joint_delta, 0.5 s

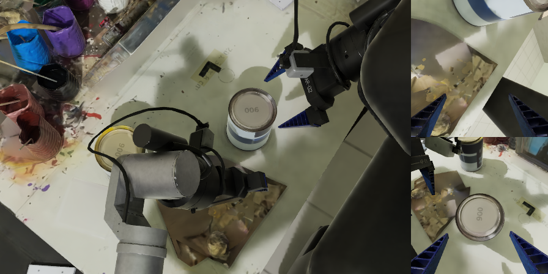R joints 22 -36 -5 -142 -58 68 -121, 262 -179 135, 47 53 -71, 75 -66 0, 103. L joints -42 33 -48 -100 76 83 77, 216 -3 69, -33 -44 -84, -62 -57 54, 103. Camera 139 222 937, 22 -30 -93, -81 -59 0

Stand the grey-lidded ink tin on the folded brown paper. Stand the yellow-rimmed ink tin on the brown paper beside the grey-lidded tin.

R500500500500500500500501 L491509523477513527485501
